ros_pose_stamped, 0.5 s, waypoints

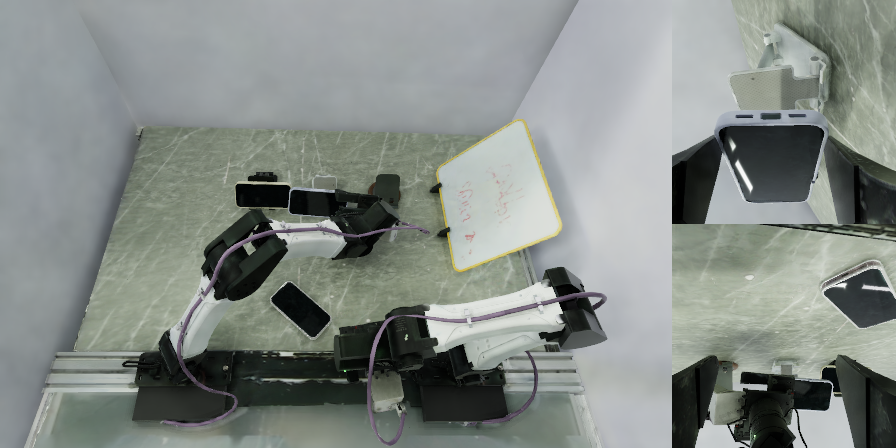R 56 -89 127, 26 9 -96, -19 98 4, 87. L 389 -33 98, 86 2 -51, -51 8 -86, 76. Camera -199 26 965, 52 -5 -85, -1 -100 5
right_pose: {position: {x: 0.0560, y: -0.0886, z: 0.1269}, orientation: {x: -0.091, y: 0.986, z: 0.034, w: 0.133}}
right_gripper: {position: 0.0872}
left_pose: {position: {x: 0.3888, y: -0.0326, z: 0.0980}, orientation: {x: -0.594, y: 0.633, z: -0.330, w: 0.370}}
left_gripper: {position: 0.0762}

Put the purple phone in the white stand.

right_pose: {position: {x: 0.0467, y: -0.0898, z: 0.0998}, orientation: {x: -0.149, y: 0.980, z: 0.020, w: 0.134}}
left_pose: {position: {x: 0.3955, y: -0.0414, z: 0.1284}, orientation: {x: -0.602, y: 0.593, z: -0.370, w: 0.386}}
left_gripper: {position: 0.0354}
